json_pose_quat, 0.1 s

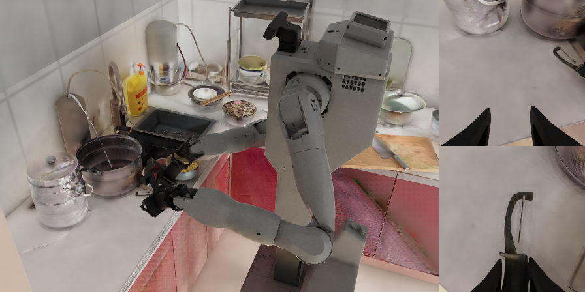R 519 293 268, 49 46 -74, 50 -84 -20, 25. L 446 476 373, 79 -20 -58, -25 -97 -1, 37. Camera -241 1476 1434, 31 -76 -56, -93 -38 0
{"right": {"position": [0.519, 0.293, 0.268], "rotation": [0.184, -0.908, -0.211, -0.312], "gripper": 0.025}, "left": {"position": [0.446, 0.476, 0.373], "rotation": [0.055, 0.883, -0.112, 0.453], "gripper": 0.037}}

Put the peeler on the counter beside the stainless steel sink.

{"right": {"position": [0.527, 0.301, 0.242], "rotation": [0.175, -0.909, -0.208, -0.314], "gripper": 0.000}, "left": {"gripper": 0.038}}
